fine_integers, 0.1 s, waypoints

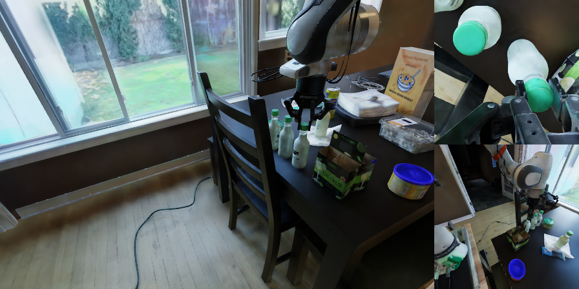R 523 -89 162, -1 -1 -100, -76 -65 1, 26. Camera 105 394 494, 77 -33 -54, -44 -89 -8
52347,-8918,16203,28389,-13138,-40,2615

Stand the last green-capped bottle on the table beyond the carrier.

52387,-9208,15721,28421,-13322,-44,1408
